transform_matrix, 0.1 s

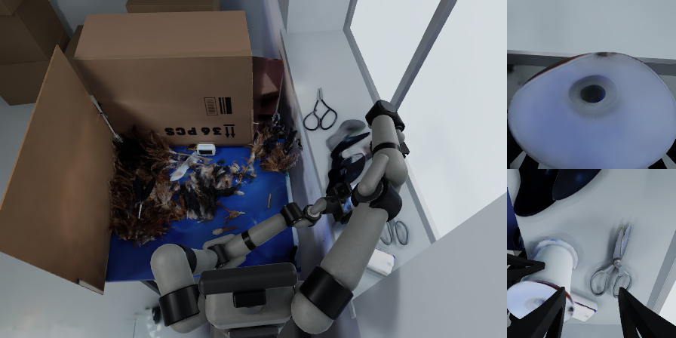R 386 -465 415, -9 0 -100, 4 -100 0, 44. L 304 -389 320, 12 -97 -20, -99 -12 1, 77. Camera -136 -5 1282, 53 -4 -85, -9 -100 -1
right matrix: 0.995 0.038 -0.091 0.386 0.038 -0.999 -0.002 -0.465 -0.091 -0.002 -0.996 0.415; gripper: 0.044
left matrix: 0.032 -0.993 0.118 0.304 -0.200 -0.122 -0.972 -0.389 0.979 0.007 -0.202 0.320; gripper: 0.077

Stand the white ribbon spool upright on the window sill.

right matrix: 0.995 0.039 -0.090 0.386 0.039 -0.999 -0.001 -0.465 -0.090 -0.002 -0.996 0.415
left matrix: 0.032 -0.994 0.106 0.302 -0.187 -0.110 -0.976 -0.407 0.982 0.012 -0.189 0.306; gripper: 0.037
